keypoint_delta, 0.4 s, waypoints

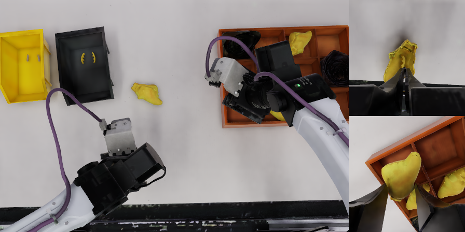R 173 767 184, -34 92 21, 41 -6 91, 43. L -102 807 14, 1 95 31, 98 -6 16, 4. Camera 863, 0 98 19, 100 0 0

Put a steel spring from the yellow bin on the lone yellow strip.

R498524506523503520487510443 L500500500496500499504500501
